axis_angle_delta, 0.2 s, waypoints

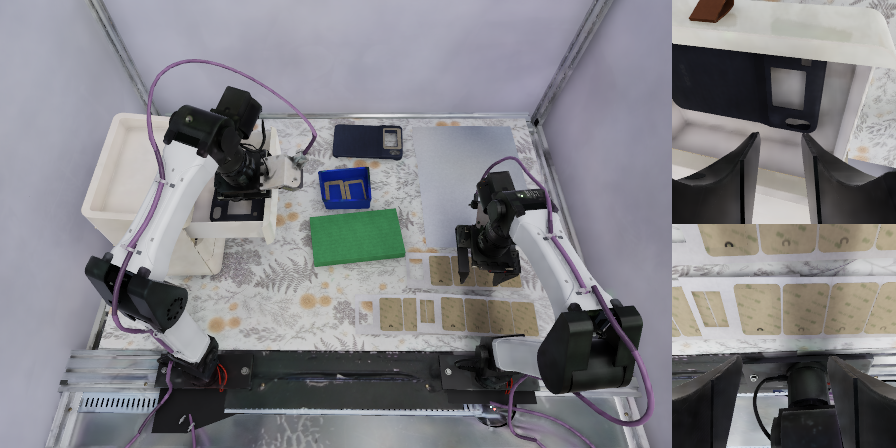R 174 -282 121, 7 0 -100, -6 -100 0, 67. L 297 213 267, 25 -13 -96, -97 -2 -25, 32. Camera -182 7 951, 51 2 -86, 1 -100 -1

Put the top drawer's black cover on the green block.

right position: 0.0 0.0 0.0; rotation: 0.46 0.81 0.37 0.2; gripper: 6.6
left position: -1.2 1.2 -0.2; rotation: -0.71 0.67 -0.23 4.0; gripper: 3.1
